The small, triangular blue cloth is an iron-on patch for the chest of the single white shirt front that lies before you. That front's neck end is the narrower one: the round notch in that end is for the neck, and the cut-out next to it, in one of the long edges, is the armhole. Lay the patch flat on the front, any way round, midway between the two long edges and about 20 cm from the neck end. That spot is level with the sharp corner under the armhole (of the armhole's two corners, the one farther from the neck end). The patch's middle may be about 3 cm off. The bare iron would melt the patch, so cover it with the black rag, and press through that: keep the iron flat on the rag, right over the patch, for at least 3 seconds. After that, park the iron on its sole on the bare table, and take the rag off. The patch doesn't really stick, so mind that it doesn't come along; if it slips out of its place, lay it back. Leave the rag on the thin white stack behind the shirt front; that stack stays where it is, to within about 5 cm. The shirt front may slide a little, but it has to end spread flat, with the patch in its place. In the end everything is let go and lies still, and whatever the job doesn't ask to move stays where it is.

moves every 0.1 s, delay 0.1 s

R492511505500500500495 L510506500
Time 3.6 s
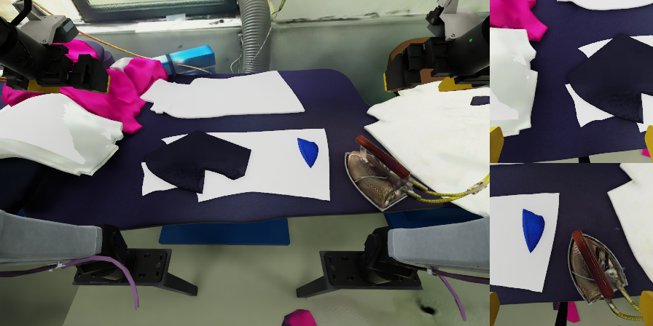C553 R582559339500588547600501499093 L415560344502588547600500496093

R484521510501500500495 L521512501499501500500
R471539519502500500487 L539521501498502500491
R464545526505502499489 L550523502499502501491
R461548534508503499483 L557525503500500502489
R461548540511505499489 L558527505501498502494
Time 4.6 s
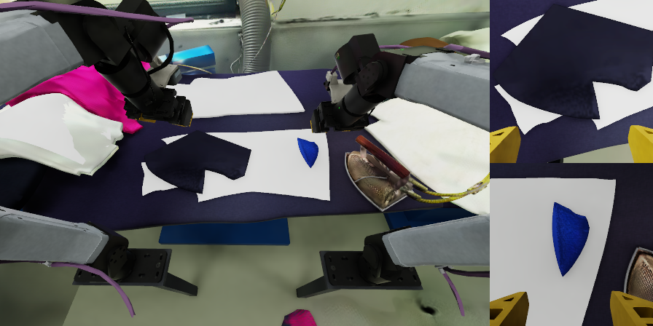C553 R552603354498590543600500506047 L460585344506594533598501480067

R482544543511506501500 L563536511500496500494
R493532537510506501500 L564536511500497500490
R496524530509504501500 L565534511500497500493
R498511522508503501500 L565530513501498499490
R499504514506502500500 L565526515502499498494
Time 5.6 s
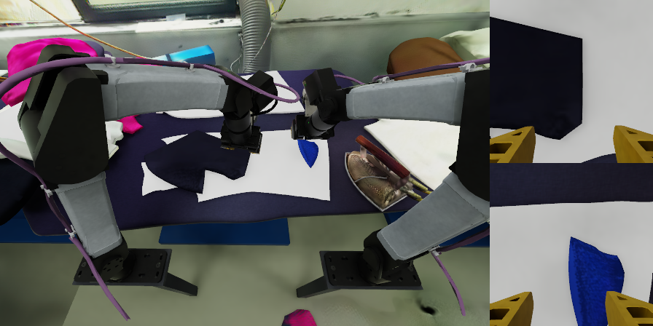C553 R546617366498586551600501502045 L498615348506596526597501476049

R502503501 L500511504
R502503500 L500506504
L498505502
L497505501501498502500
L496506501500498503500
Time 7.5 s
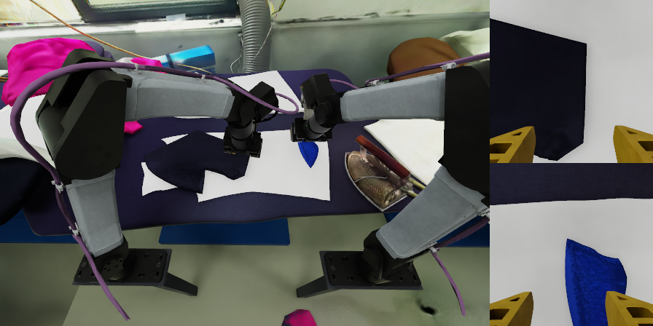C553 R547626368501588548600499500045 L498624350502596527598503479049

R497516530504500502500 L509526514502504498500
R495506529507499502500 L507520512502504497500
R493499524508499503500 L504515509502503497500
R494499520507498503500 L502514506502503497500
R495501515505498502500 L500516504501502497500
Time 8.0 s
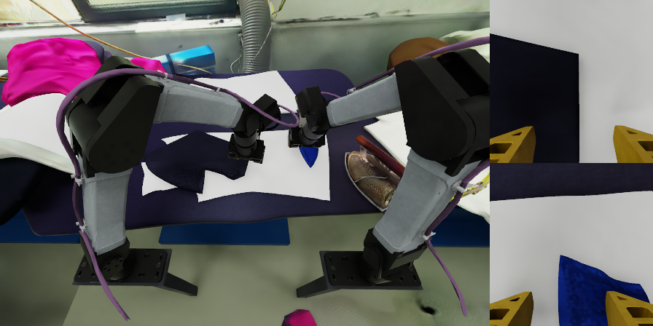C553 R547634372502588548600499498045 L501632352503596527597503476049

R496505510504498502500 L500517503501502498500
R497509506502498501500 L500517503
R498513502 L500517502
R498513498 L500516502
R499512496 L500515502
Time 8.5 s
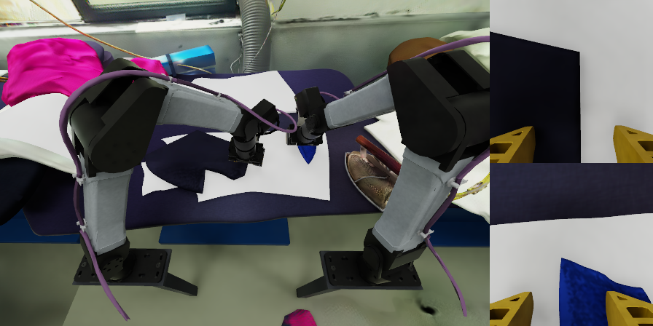C553 R547635376500584554600501498045 L501635352504596528597503476049

R499512495497498500460 L500515501500502499460
R500512494496498500460 L500515501499502499460
R499513492496498500476 L502515499498502497470
R499513490495497500492 L497517495496502500490
R499512491495498500493 L497515495496502500492
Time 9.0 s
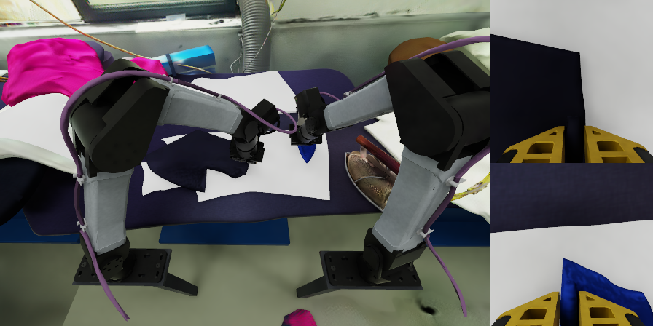C553 R547635377501583556600500498008 L501635354505595532597503477008

R499512491495498500493 L496514495496502500492
R499512491495498500493 L497514495496502500492
R499501490495498500493 L494501495496502500492
R499489489495498500493 L491488494496502500492
R499483489495498500493 L486473494496502500492
R499475490495498500493 L482458494497502500492
R499476492496498500493 L470442494500499499492
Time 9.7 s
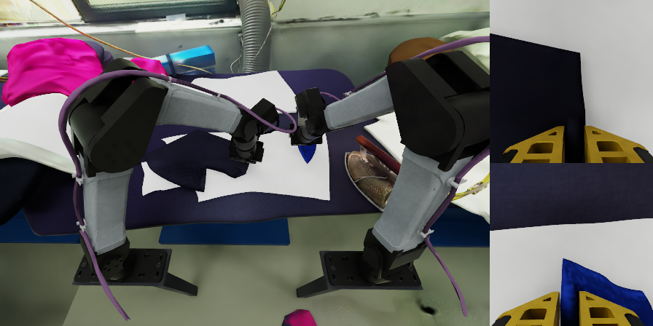C553 R547635377501584554600500498008 L500634354504595530597503476008

R498477496 L465428497505496497492
R498478499 L458419500509494495492
R497477502 L450421499511493497492
R497477503 L442428499511491499492
R497476504503499501493 L437434498511491500492
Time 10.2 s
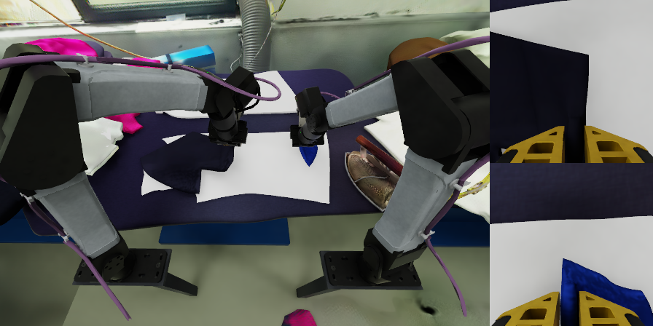C553 R547635374502587550600499498008 L487611353506593536599500484008

R498479505503499501493 L433440498510492501492
R497481508504499501493 L429443497509494501492
R498486509504500501493 L426450497506497502492
R498492507503500501493 L424456495505500502492
R499497504 L426462493503502502492
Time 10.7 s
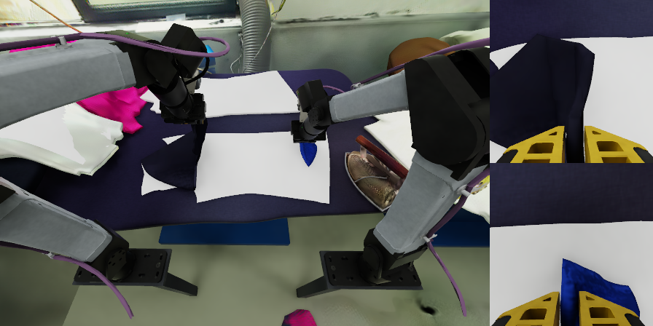C553 R547630374501587550600500500008 L461590355501589546600500497008

R500499502 L430465490502504501492
R500499502 L441468489502506499492
R500499502 L450468491503508498492
R499499502 L468469493504509498492
R499499502 L480467495506509497492
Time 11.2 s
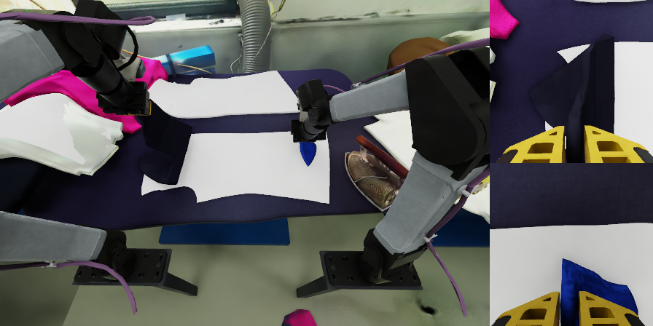C553 R547629374500587550600500500008 L431584355495590544600504504008

R499499502 L494470496507509497492
R500499502 L501474496507508497492
R500499502 L504476497507506497492
R500499502 L505475498508505497492
R499499502 L504475499508503497492
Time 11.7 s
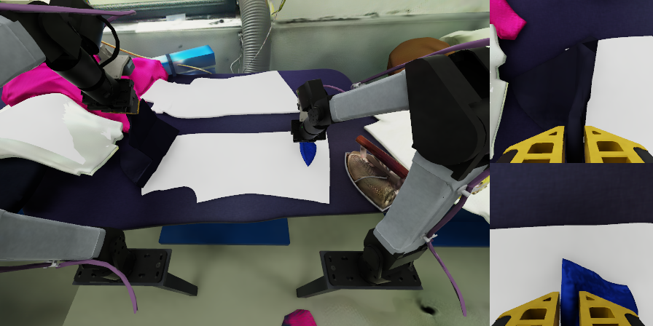C553 R547629374500587550600500500008 L427582354498590543600503499008

L503475499509503497492
L502478499508502498492
L502486499505502498492
L501495501
L501501501
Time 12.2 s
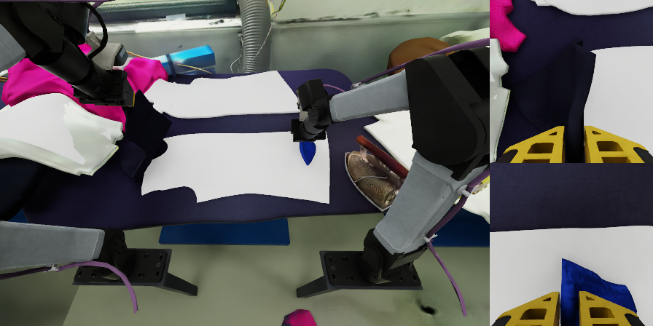C553 R547629374500586551600500500008 L428575353501587550600501496008

L500503501
L500503501
L500503501
L500503501
L500503501
L500503501
L500503501
L500502501
hold
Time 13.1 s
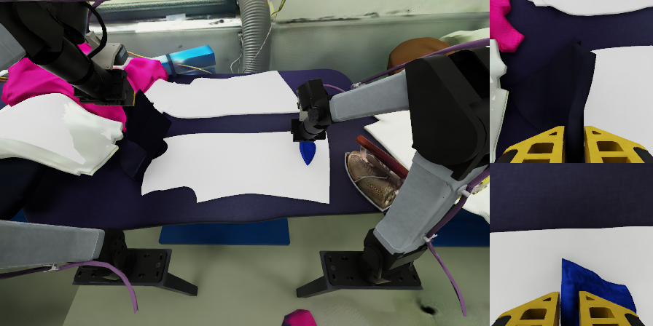C553 R547629375500586551600500500008 L428576354502587549600501495008

hold
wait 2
R488500500500492500493
R475498499500483500493
R462497500500474500493
R450495500501468500493
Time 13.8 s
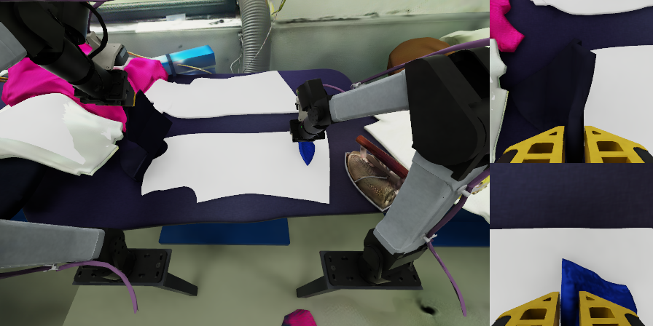C553 R544629374497586551600500506008 L428576354502587549600501495008

R446496499500464500493
R446500496499463499493
R449506492497462498493
R450514486495462497493
R450520478493463496493
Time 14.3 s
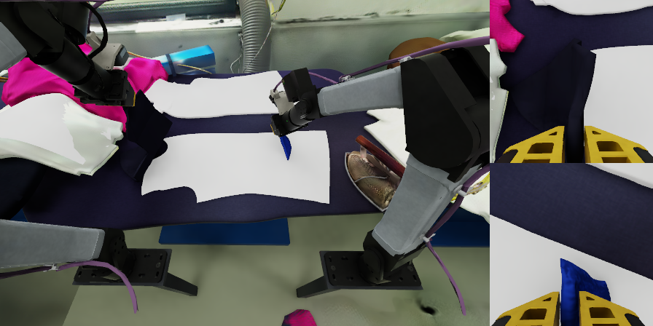C553 R524621377474582551589500546008 L428576354502587549600501495008

R448521472492464496493
R442520464493464496493
R438520459493465496493
R437521453493465495493
R438522451492466495493
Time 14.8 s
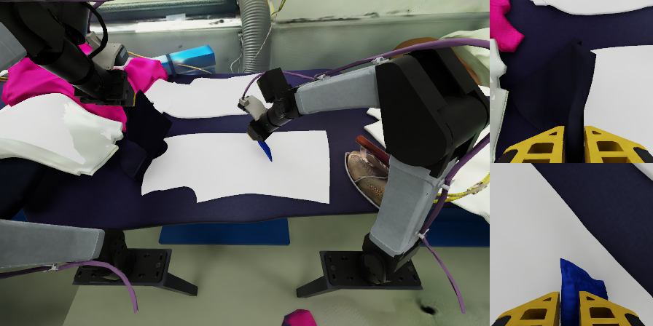C553 R501621370456582537562498579008 L428576354502587549600501495008

R441523450492467495493
R444523450492468495493
R451525456493472495493
R457527462493475494493
R465530469493482494493
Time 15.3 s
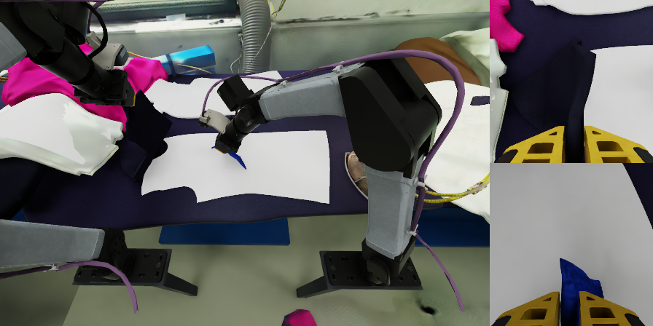C553 R476621356446582519527496596008 L428576354502587549600501495008

R469531474492488494493
R472533477492492494493
R471533479492493494493
R471534481492494494493
R471535482493495493493
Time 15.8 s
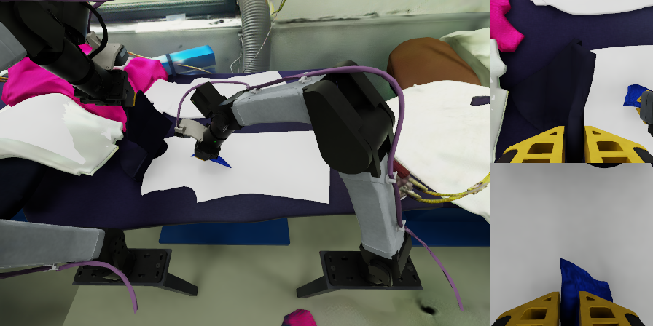C553 R458624352444582511513495599008 L428576354502587549600501495008

R477535483492497493493
R482535484492498493493
R494533486492499492493
R502531488493500492493
R508529489493501492493
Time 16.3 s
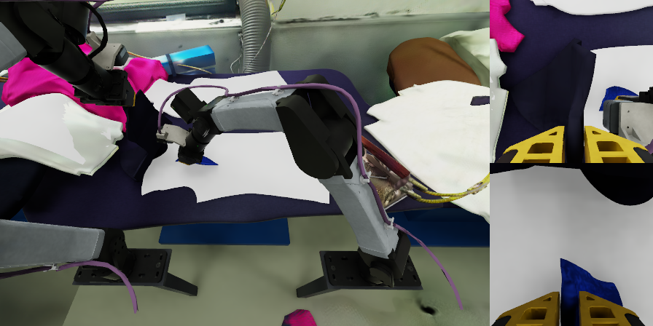C553 R449626350443582508508496600008 L428576354502587549600501495008

R508528489493501493493
R508528489493501493493
R508528489493501493493
R507526490494501493493
R506520492495500495493
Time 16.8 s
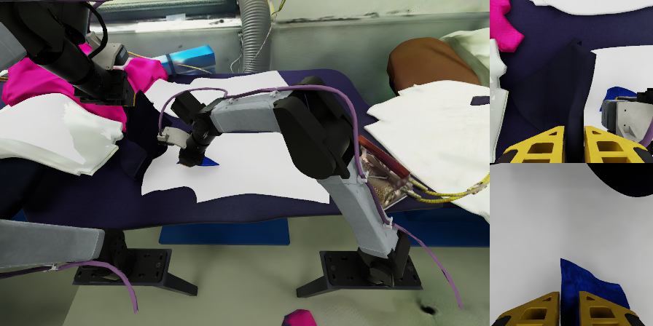C553 R450630348446584505509499600008 L428576354502587549600501495008

R503510495497500497493
hold
R499498500
R499497501
R499497501
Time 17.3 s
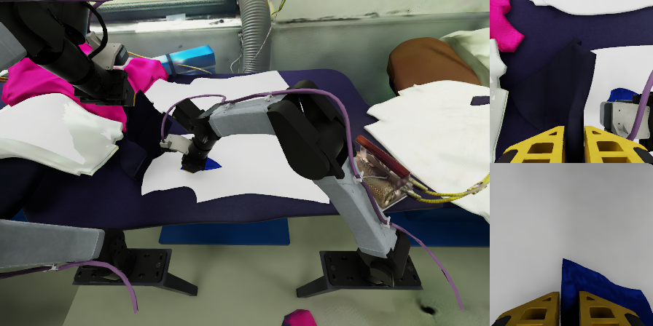C553 R451634347449586503509502600008 L428576354502587549600501495008

R499497501
R499497501
R499497501
R499497501
R499497501
R499497501
R499498501501500501523
R499498501501500501523
R499498501501500501518
R499498500
R499498500
hold
R500483500
R501469499
R514446497501502501500
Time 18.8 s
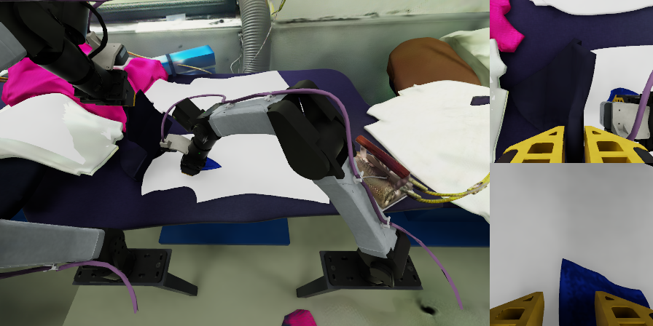C553 R451633347449586503509502600030 L428576354502587549600501495008

R526424496501504501500
R551416496502510503511
R574426493501515502511
R593448493499519499514
R594461497499521499508
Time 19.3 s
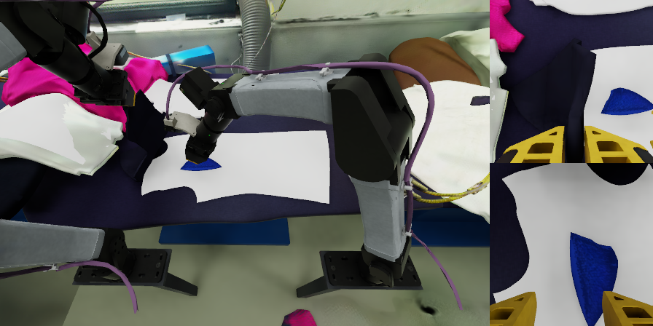C553 R468606344446583510519500598045 L428576354502587549600501495008

R593470495499521498512
R592472492499520498508
R594475490499521498506
R596479488499522498500
R598488484498522498500
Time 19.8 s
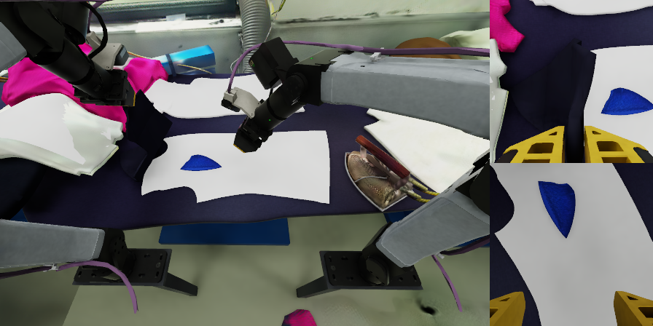C553 R500594343447582524541500591057 L428576354502587549600501495008

R597494481497522498500
R596499478497520498500
R593501475496518498500
R590502472496516499500
R587503470496514500500
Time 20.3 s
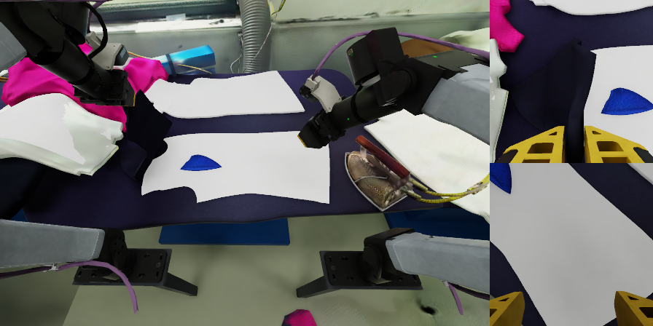C553 R541588340459581543571498571058 L428576354502587549600501495008

R584504468496512500500
R580504467495510501500
R573509468496507502500
R568509472498505503500
R555512479499500503500
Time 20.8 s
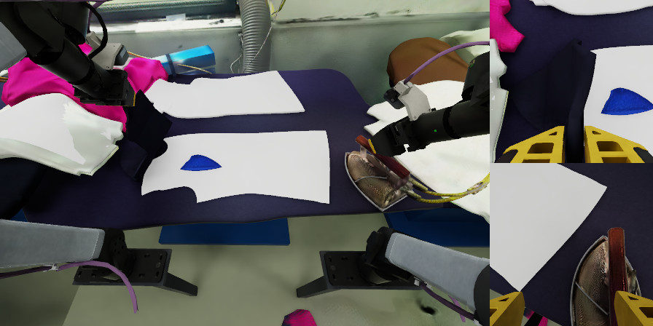C553 R581589332475582551589499545058 L428576354502587549600501495008

R544514485501497503500
R528512490502494502500
R519509492502494502500
R507502495503495502500
R500498498502495502500
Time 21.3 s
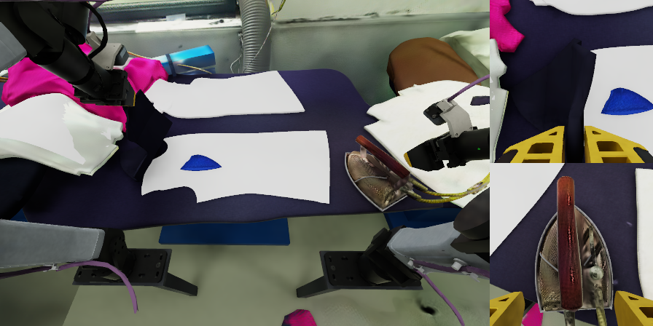C553 R600595327477583551591500541058 L428576354502587549600501495008

R495495499502496502500
R494496499502497503500
R494497499501498504500
R494497499501498504500
R495497498500499504500
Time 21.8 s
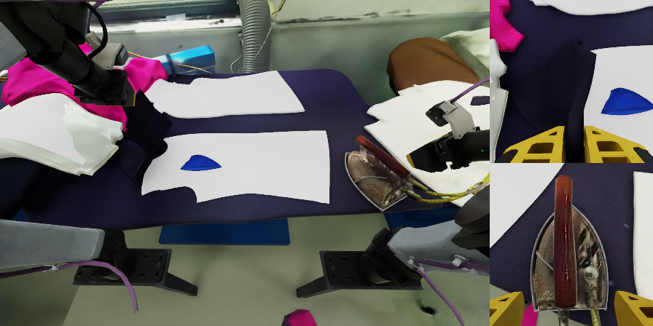C553 R601595327477582552590498543058 L428576354502587549600501495008

R496498498500500503500
R497500498
R498500498
R499501499
hold
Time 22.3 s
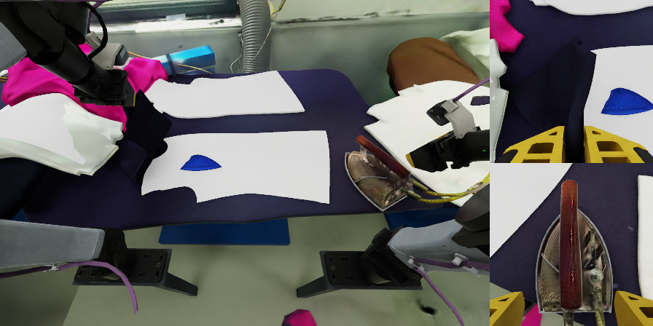C553 R600594327474581552590501544058 L428576354502587549600501495008

hold
hold
L513500495
L527500491
L544501485
L552502480
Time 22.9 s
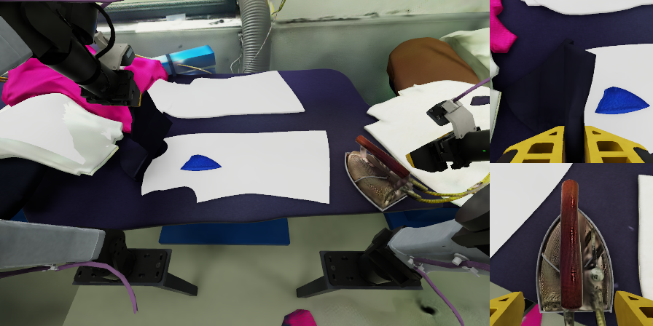C553 R600594327474581552590501544058 L434576353504587549600500492008

L554509480500495501492
L552515482500493501492
L550528489500491502492
L549540495499491502492
L550549502499491502492
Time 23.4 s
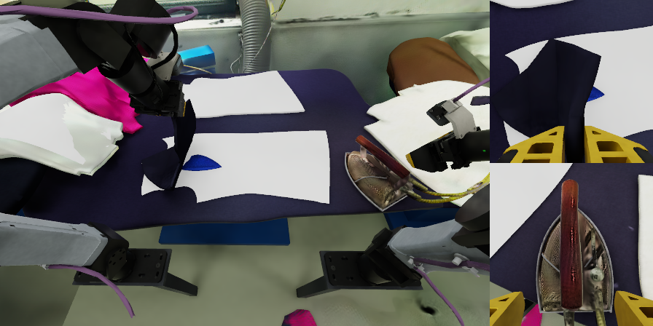C553 R600594327474581552590501544058 L461579346507588548599500486008

L551548506502492501492
R499513502496500498500 L549546508502494500492
R497525504493499497500 L547546507501496500492
R497537506490499495500 L543549507499499500492
R500541508489500493500 L541552505497501501492
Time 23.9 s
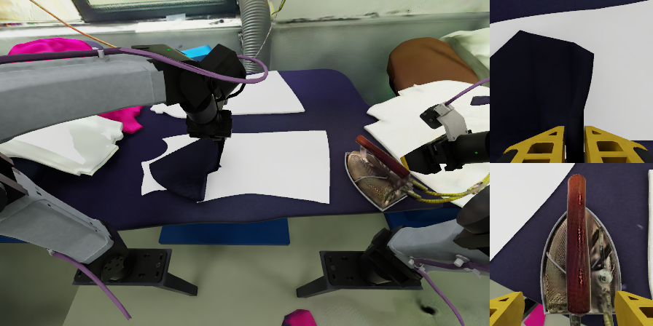C553 R597598327472583549589503545058 L482598345504590542599502487008

R505539509491502492500 L540553504497503501492
R508534509493503493500 L541553502496505500492
R510528510496503493500 L542549501495506499492
R509526511497503494500 L544545501495506497492
R507525510498502495500 L537538500496505497492
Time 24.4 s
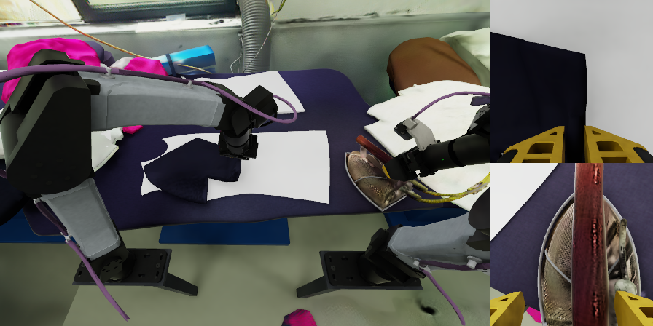C553 R595610329474588541589505546058 L496619346502594535598505481008

R506524510498502495500 L531532500497504497492
R507517508498502495500 L523525499498503497492
R508511506499501496500 L519522500500502497492
R508506504499501496460 L513516499500501497527
R507506503499501497460 L510510498500501498527
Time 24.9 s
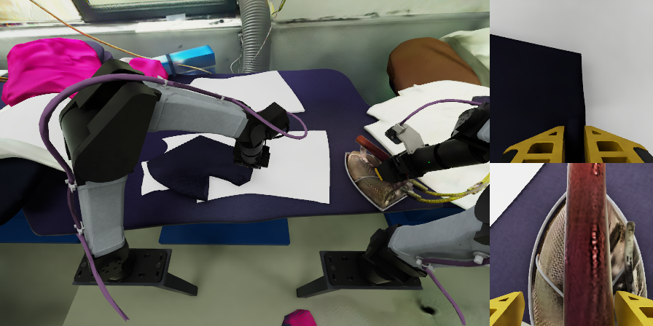C553 R596616331477588541589502545040 L505631346504595532597504477014

R505505501498501497460 L507507497500500498521
R500505499497501500474 L505506496
R500505499497501500474 L504507496
R500505499497501500474 L503507496
R500505499 L501507496
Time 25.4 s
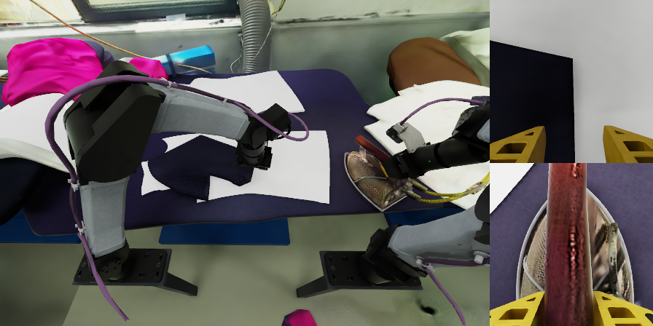C553 R597616332479589542589500545027 L506631347506594533597502477035

R500505499 L500506496
R500505499 L499504497
R500505498 L498503498
R500505498 L497503498
R500505498 L497503498
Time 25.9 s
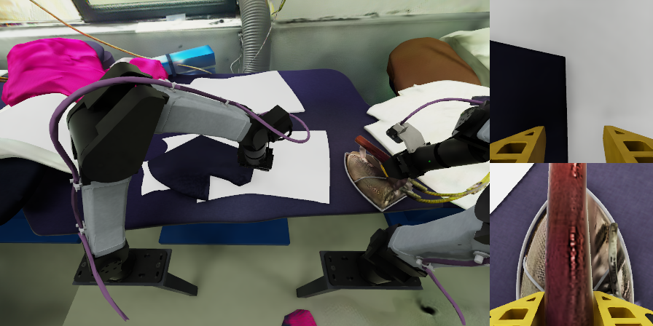C553 R597616332479589542589500545027 L507632346507594532597501477035

R500505499 L497503498
R500505499 L497502498
R500505499 L498501499
R500505498
R500505498
R500505498
R500505499
R501495506503500499490 L500486500
R503484512507499499490 L500473500
R503473518512498498490 L495449500
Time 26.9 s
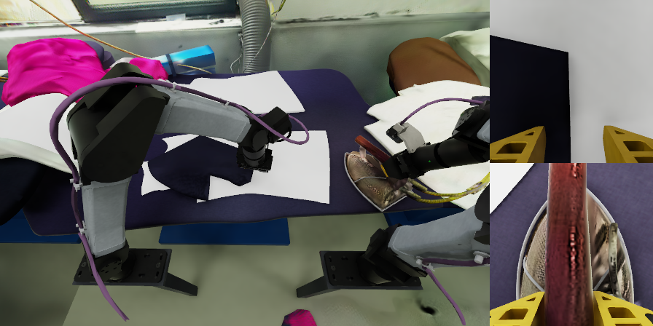C553 R597616332479589542589500545027 L507633346506595532597502477035

R503461524516497498490 L493426502
R501444524516497498490 L471421504505506496500
R498427525516496498490 L447426505508511494500
R484417528517495498490 L423446504509515494500
R473411534521493497490 L415464507510517495500
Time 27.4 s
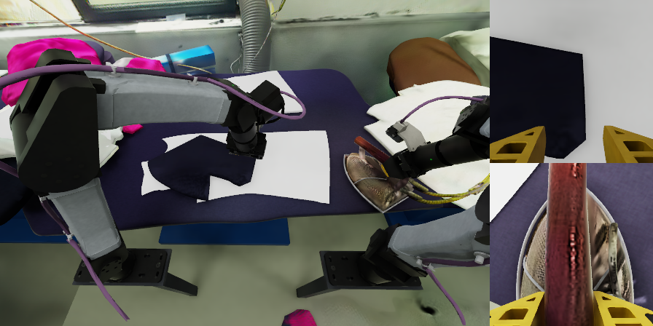C553 R595614330477590536589504545027 L498614345510594534596500473035

R455417541526492497490 L422474508511520495506
R441422542528492499490 L431473510513523493505
R432428541528493501490 L435469511515525491505
R429433541527495504490 L435468511517526491500
R431438541526496505490 L436469509517527491500
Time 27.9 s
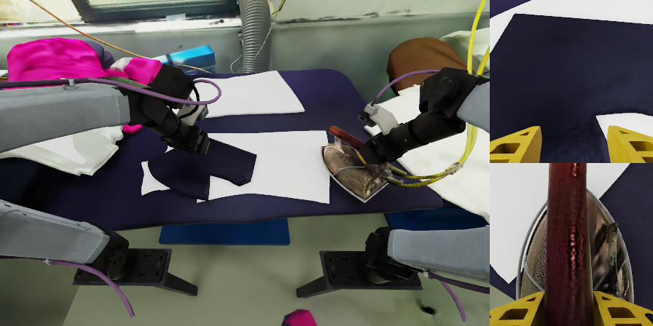C553 R570604335472591531582505558027 L457607347521590539592496460042

R433439544528498505490 L437470506517529492500
R434437550530499506490 L438472503517530492500
R432434556533500507490 L439473498516531493500
R428431561534500510490 L445471497516532493505
R423429565534499512490 L449469501517532493505
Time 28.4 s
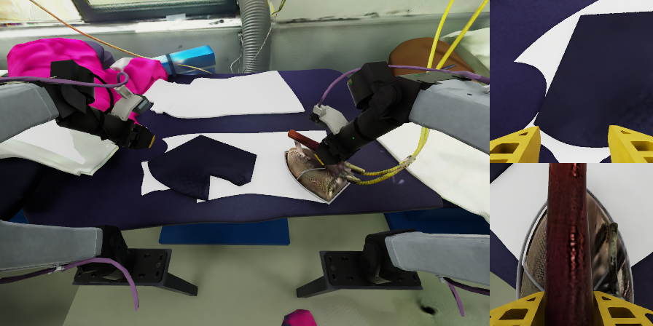C553 R544606334472593524575506565027 L424601350536582545583494444044

R420423568534499515490 L460471500516529493500
R417416570536499517490 L468474497514525493500
R415411570537498520490 L483476494512521494500
R413410568536497521490 L491478494510516494500
R411411564535495522490 L501480493508511495500
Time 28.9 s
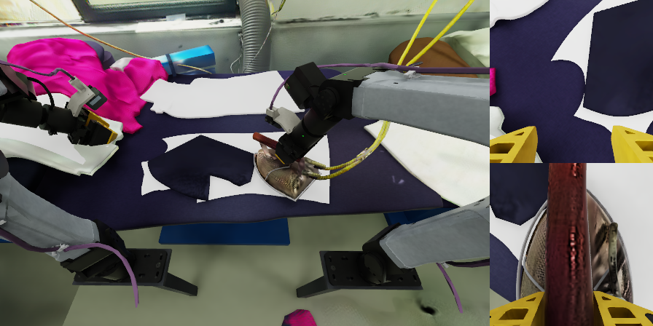C553 R520607339472594522570504571027 L406597352550575544568498426046

R409411559533495522490 L505482495506508495500
R408411556532494523490 L507484496504505496500
R406409554531494524490 L505484498504503496500
R405406552530494526490 L504485498504502496500
R404404550529494526490 L504485499503502496500
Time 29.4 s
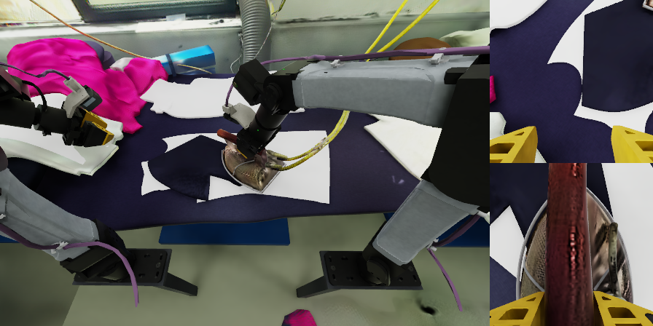C553 R498608344471593520563503578027 L407596351553573543564499423046

R405402547528493527490 L503487499503501496500
R405401543527493527490 L502491499502501497500
R411404539526493527490 L502497498
R417407536524493527490 L501499499
R432414533523495526490
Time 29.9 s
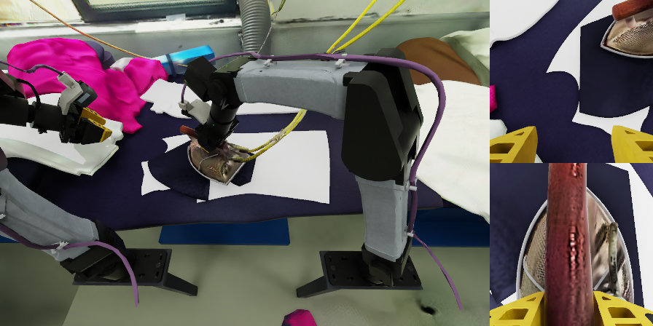C553 R472609350466592520555502584027 L408593351556570544562499422046

R445419531522497525490
R457424529521498524490
R462428529521499524490
R463436528520499523490
R463444528520499522490
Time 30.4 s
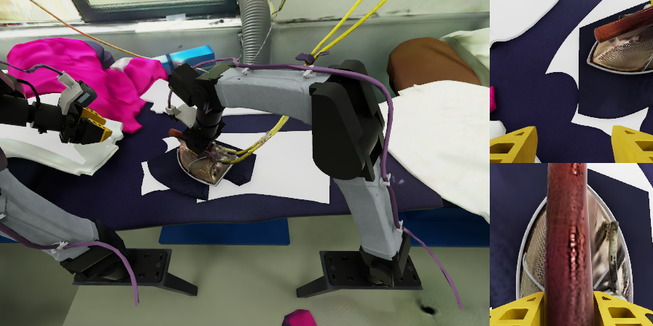C553 R465612350466592518552502585027 L408593351557570544562499422046

R465454527518499521490
R467463525517499519490
R473472521514499515490
R479482516511499511490
R484492513508499508490
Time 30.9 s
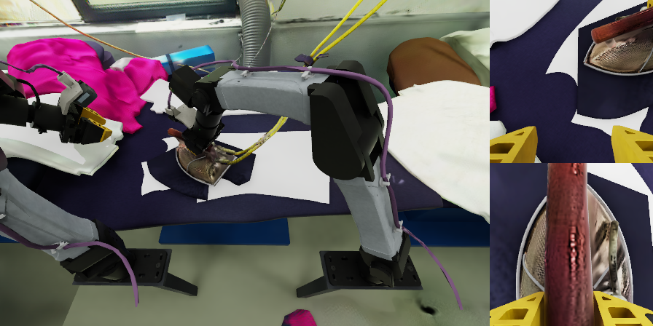C553 R464613351464591520552502585027 L408593351557570544562499422046

R488502510506499504490
R491509507504499502490
R494515505502499500490
R494515505
R494515506
R494514506
R494514506
R494514506
R494514506
R494514506
R494514506
R494514505
R494514506
R494514506
R494514506
R494514506
R494514506
R494514505
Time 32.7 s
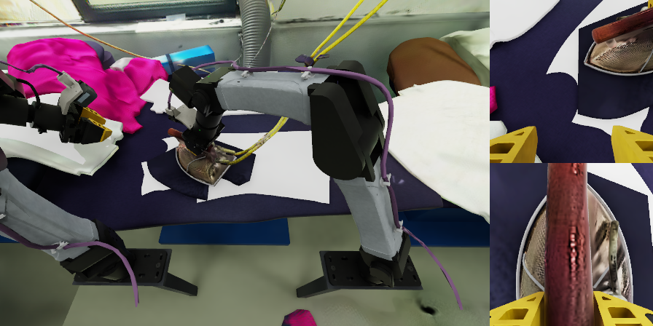C553 R464613351464591520552502585027 L408593351556570544562499422046

R494514506
R494514506
R494514506
R494514506
R494514505
